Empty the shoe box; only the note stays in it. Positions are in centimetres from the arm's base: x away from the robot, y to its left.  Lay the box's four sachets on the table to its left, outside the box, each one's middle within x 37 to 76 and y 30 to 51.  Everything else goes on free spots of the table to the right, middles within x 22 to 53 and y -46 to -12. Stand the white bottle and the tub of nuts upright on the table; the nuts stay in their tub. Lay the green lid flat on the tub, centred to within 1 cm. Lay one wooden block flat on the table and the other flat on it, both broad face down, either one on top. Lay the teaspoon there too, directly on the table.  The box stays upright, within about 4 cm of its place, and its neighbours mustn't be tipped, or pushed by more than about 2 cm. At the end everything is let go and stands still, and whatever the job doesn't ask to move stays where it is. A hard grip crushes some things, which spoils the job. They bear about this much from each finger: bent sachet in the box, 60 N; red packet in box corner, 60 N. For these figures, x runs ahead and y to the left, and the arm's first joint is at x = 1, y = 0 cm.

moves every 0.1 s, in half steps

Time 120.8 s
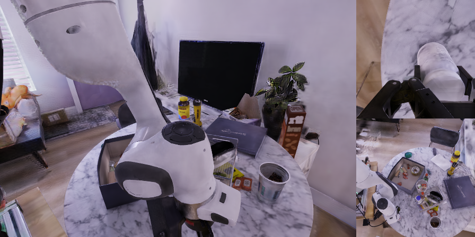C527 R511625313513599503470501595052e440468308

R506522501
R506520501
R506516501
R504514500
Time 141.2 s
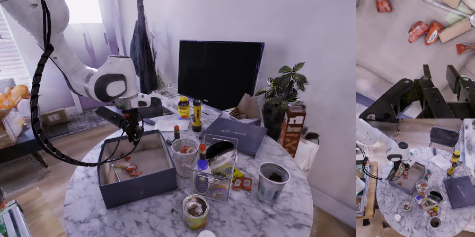C527 R446604406496600505424493565029e409461325

R431488550492504497500
R431494550492504497500
R431496550490504497500
R433498550490504497500
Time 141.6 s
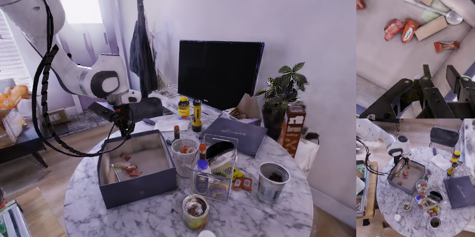C527 R435604416496600506424494565029e408462329

R433498552490504497500
R433498554490506497500
R435498552490506497500
R435500552490504495500
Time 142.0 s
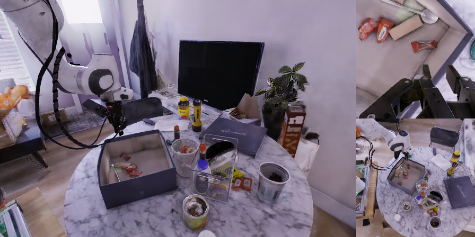C527 R424604426496600505424494565029e406464334

R435502552490504495500
R437504552490504495500
R437506552490504495500
R439508555491504493500
